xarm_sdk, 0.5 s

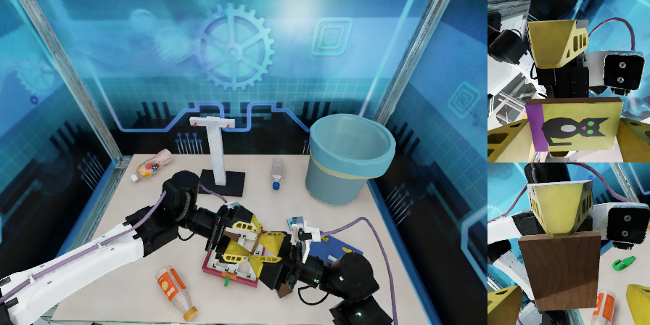R 174 -84 307, 32 94 10, 80 -22 -55, 76. L 182 -67 325, -32 -94 -16, 46 -30 84, 61. Camera -42 -63 807, 69 3 -72, 2 -100 -1
right.set_servo_cartesian([174.4, -83.5, 306.5, -79.7, -55.8, -27.4])
right.set_gripper_position(696)
left.set_servo_cartesian([182.2, -67.4, 325.1, 100.7, 31.5, -13.1])
left.set_gripper_position(559)

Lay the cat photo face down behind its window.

right.set_servo_cartesian([174.8, -86.0, 320.1, -73.1, -57.7, -34.0])
right.set_gripper_position(706)
left.set_gripper_position(181)
